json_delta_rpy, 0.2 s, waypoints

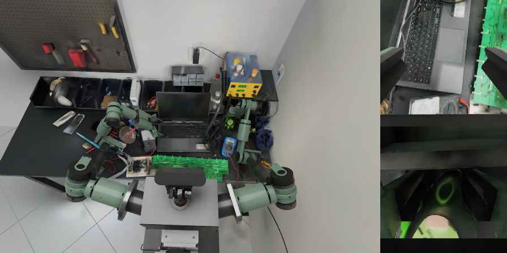R 629 -324 27, 33 0 -94, -4 -100 -1, 40. L 405 141 226, 12 -58 -81, -98 -18 -1, 73. Camera -185 -22 1294, 50 0 -87, 3 -100 2

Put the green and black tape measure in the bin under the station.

{"right": {"position": {"x": -0.3, "y": -0.2, "z": 0.0}, "rotation": {"roll": 0.1, "pitch": 0.1, "yaw": -0.7}, "grip": 0.00}, "left": {"position": {"x": 2.0, "y": -0.8, "z": 0.1}, "rotation": {"roll": 0.2, "pitch": 0.0, "yaw": 0.2}, "grip": 1.00}}
